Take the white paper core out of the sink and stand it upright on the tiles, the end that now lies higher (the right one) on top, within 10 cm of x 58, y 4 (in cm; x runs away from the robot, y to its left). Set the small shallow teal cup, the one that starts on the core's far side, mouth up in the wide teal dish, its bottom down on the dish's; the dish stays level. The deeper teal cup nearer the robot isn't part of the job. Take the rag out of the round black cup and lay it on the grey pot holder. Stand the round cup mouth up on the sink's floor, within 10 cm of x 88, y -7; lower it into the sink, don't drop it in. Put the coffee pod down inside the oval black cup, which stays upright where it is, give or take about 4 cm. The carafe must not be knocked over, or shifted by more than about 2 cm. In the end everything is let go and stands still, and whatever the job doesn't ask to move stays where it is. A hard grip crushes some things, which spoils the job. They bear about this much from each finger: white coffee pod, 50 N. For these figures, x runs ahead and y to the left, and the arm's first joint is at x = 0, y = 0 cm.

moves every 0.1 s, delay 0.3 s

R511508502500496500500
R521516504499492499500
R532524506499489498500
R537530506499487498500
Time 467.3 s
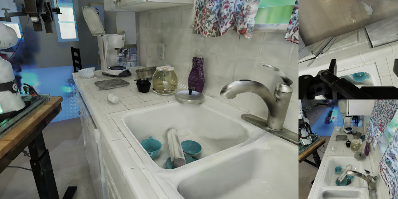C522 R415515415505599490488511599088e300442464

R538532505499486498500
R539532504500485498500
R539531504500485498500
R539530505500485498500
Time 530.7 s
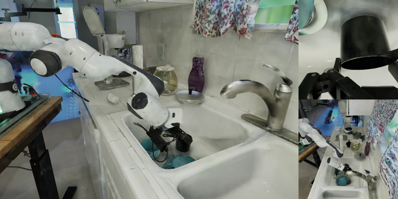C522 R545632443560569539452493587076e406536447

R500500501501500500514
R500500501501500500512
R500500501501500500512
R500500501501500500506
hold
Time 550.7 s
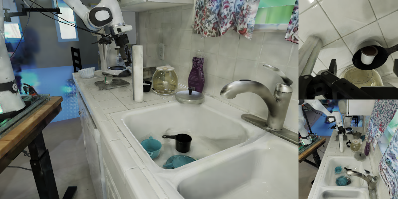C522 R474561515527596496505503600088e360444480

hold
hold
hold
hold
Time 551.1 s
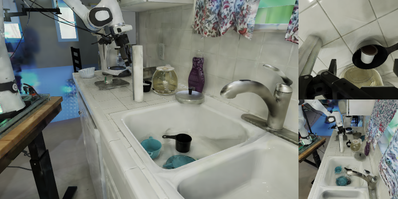C522 R475561515528596496506503600088e360444480

hold
hold
hold
hold
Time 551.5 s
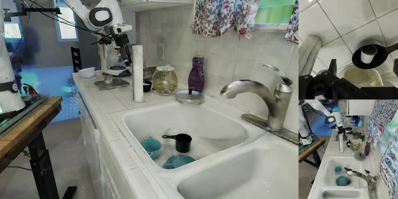C522 R475561515528596496506503600088e360444480

hold
hold
hold
hold
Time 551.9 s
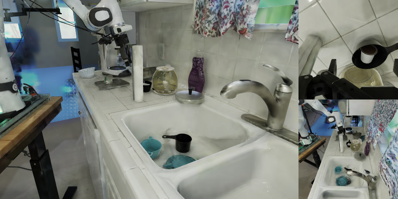C522 R475561515528596496506502600088e360444480

hold
hold
hold
hold
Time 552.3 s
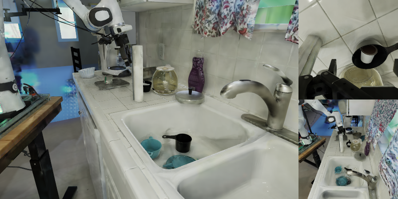C522 R475561515528596496506503600088e360444480

done
